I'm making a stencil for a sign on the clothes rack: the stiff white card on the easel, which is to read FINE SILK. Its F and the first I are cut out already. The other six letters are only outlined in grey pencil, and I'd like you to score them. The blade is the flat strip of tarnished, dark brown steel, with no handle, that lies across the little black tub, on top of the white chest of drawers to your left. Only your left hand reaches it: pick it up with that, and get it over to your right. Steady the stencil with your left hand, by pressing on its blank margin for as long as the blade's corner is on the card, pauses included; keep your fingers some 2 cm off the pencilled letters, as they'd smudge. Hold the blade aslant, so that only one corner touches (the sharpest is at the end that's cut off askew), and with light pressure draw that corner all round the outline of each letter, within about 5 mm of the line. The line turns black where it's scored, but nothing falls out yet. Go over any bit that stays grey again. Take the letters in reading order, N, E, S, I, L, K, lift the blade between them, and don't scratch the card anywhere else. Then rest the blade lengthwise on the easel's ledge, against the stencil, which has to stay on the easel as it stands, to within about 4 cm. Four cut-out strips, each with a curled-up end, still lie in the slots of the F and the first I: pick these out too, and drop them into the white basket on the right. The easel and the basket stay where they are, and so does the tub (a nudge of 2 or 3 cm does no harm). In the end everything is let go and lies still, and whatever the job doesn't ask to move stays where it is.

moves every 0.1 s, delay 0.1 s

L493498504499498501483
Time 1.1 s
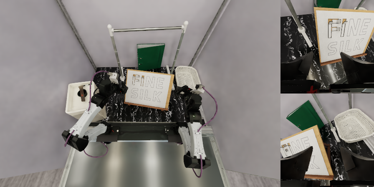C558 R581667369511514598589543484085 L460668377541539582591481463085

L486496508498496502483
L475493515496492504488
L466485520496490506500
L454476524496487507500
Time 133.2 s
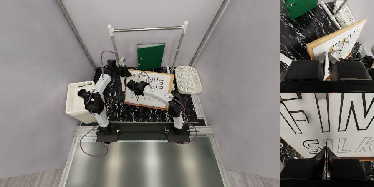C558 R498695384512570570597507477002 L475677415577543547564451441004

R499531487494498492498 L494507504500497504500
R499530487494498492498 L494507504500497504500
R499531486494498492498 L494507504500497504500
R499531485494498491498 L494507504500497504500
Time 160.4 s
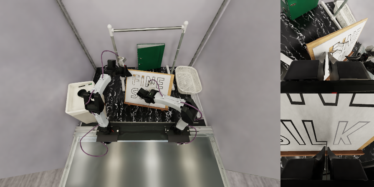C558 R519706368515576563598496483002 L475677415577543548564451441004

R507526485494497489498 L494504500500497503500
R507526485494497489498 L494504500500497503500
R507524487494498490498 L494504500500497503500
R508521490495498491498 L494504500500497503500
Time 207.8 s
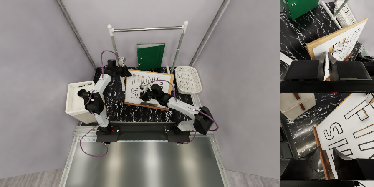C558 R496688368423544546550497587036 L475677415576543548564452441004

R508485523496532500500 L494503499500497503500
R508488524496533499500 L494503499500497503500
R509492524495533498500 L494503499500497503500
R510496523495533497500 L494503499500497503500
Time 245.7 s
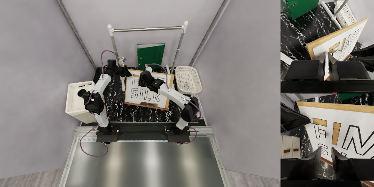C558 R497677394467557576593533515028 L475677415576543548565452441004

R493497513504501503500 L494503500500497503500
R493497511503501503500 L494503500500497503500
R494497508503501503500 L494503500500497503500
R495497507503501502500 L494503500500497503500
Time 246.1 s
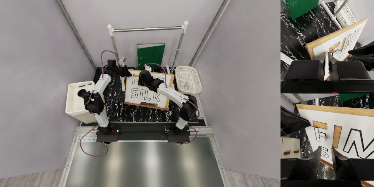C558 R496677396467556576593534515028 L475677415576543548565452441004

R496497506502501502500 L494503500500497503500
R496497505502501502500 L494503500500497503500
R497498505 L494504500500497503500
R497498504 L494504500500497503500
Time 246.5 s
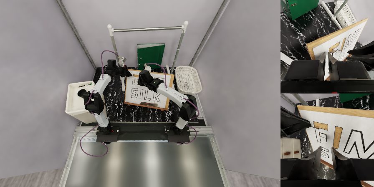C558 R496677397467555577593534515028 L475677415576543548565452441004

R499499503 L494503500500497503500
R499500502 L494503500500497503500
L494504500500497503500
L494504500500497503500
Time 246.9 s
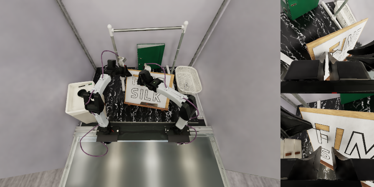C558 R495677398466554577592535515028 L475677415576543548565452441004

L494504500500497503500
L494504500500497503500
L494504500500497503500
R501503503500499500492 L494503500500497503500
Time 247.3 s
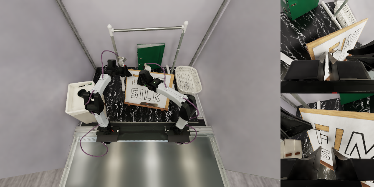C558 R495677398467553578592536515028 L475677415576543548565452441004

R501505506500499500492 L494503500500498503500
R499507508500499500494 L494504500500497503500
R497510508 L494503500500497503500
R495511507500497499500 L494504500500497503500
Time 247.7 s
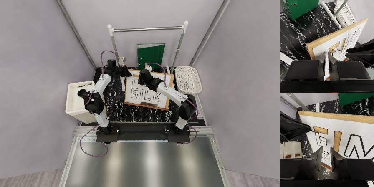C558 R496677400468553579592536513020 L475677415576543548565452441004

R494509508500497499500 L494504500500497503500
R494506506500496500500 L494504500500497503500
R493505505500496500500 L494504500500497503500
R493502503500496500500 L494503500500497503500
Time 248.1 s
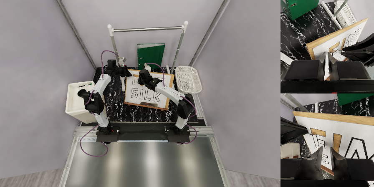C558 R495681403469553579593535513020 L475677415576543548565452441004

R494499502501496500500 L494503500500497503500
R494497501501496500500 L494503500500497503500
R494497500501496500500 L494504500500497503500
R495497500500496500500 L494504500500497503500
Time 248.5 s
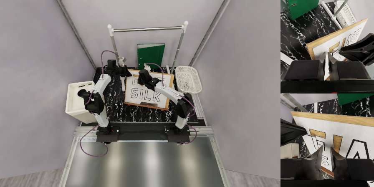C558 R495682404469553579593535513020 L475677415576543548565452441004

R495497499500496500500 L494504500500497503500
R496497499500496500500 L494504500500497503500
R496498498500496500500 L494504500500497503500
R496498498500496500500 L494504500500497503500
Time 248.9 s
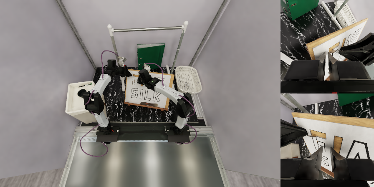C558 R495682404469553579593535513020 L475677415576543548565452441004

R496498498500496500500 L494503500500497503500
R497498498 L494504500500497503500
R498498499 L494503500500497503500
L494504500500497503500
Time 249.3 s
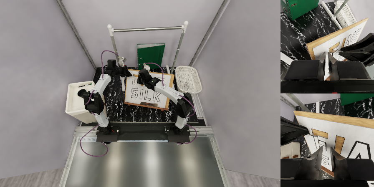C558 R494681404466553578592535516020 L475677415576543548565452441004

L494504500500497503500
L494504500500497503500
R501500500500501500495 L494503500500497503500
R501500500500501500495 L494504500500497503500
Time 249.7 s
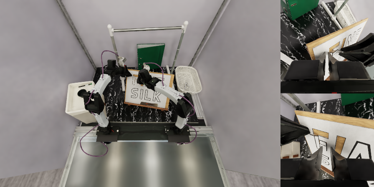C558 R493681404466553577592535517019 L475677415576543548565452441004

R501500500500501500495 L494504500500497503500
R501500500500501500495 L494504500500497503500
R501500500500501500495 L494504500500497503500
R501500500500501500495 L494504500500497503500
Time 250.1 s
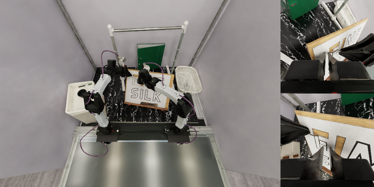C558 R493681404466553577592535517012 L475677415576543548565452441004

R501500500500501500495 L494504500500497503500
R501500500500501500495 L494504500500497503500
R501500500500501500495 L494504500500497503500
R502500501 L494504500500497503500
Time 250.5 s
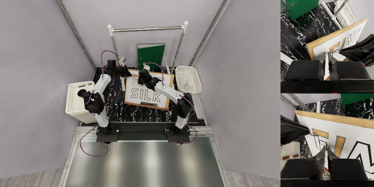C558 R493681404466553577592535517002 L475677415576543548565452441004

L494504500500497503500
L494504500500498503500
L494503500500497503500
R501500500500500500509 L494504500500497503500
L494503500500497503500
L494504500500497503500
L494504500500497503500
L494504500500497503500
L494503500500497503500
L494504500500497503500
L494504500500497503500
R502494499501500501500 L494503500500497503500
R502487497502500502500 L494504500500497503500
R503481496503500503500 L494504500500497503500
R504475495504500504500 L494503500500497503500
R505468493506500505500 L494504500500497503500
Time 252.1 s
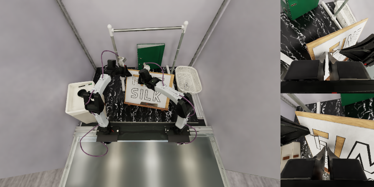C558 R494680404466553578592536516001 L475677415576543548565452441004

R506462492507500506500 L494503500500497503500
R522460483506500505500 L494504500500497503500
R537463475504500504500 L494503500500497503500
R555479470500501497500 L494503500500497503500
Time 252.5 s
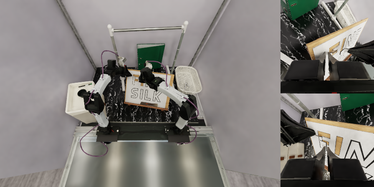C558 R497670402464546581590539518001 L475677415576543548565452441004

R564494467497501491500 L494503500500497503500
R565511467495500486500 L494503500500497503500
R564526467492499483500 L494503500500497503500
R564531467491498482500 L494503500500497503500
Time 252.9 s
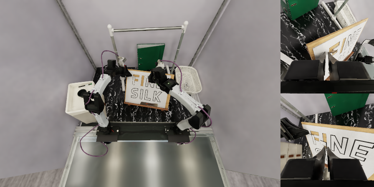C558 R518662395471544585592536512001 L475677415576543548565452441004

R564529468491497483500 L494503500500497503500
R563526468492497484500 L494503500500497503500
R562525467492497484500 L494503500500497503500
R561526469492496484500 L494503500500497503500
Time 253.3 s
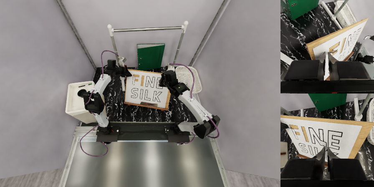C558 R541666387483551584597524505001 L475677415576543548565452441004

R561528472491496484500 L494503500500498503500
R561530481491495484500 L494503500500497503500
R560531489490495484500 L494503500500497503500
R556532503489497488500 L494503499500497503500
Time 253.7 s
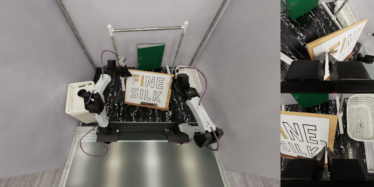C558 R564670382497555583599510498001 L475677415576543548565452441004

R552532513489498493500 L494503500500498503500
R546532527489500497500 L494503500500497503500
R541529538491501500500 L494503500500497503500
R535521550494502501500 L494503500500497503500
